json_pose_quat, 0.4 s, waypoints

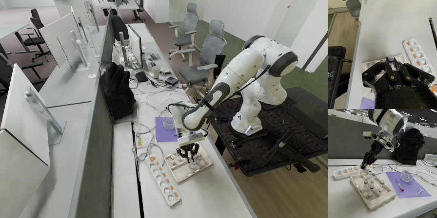R 501 193 152, -9 56 -82, 99 -2 -13, 22. Camera 746 550 931, -18 -71 -68, -97 25 -1
{"arm": {"position": [0.501, 0.193, 0.152], "rotation": [0.248, -0.695, -0.654, -0.167], "gripper": 0.022}}

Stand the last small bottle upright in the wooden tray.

{"arm": {"position": [0.482, 0.113, 0.177], "rotation": [0.426, -0.541, -0.652, -0.318], "gripper": 0.000}}
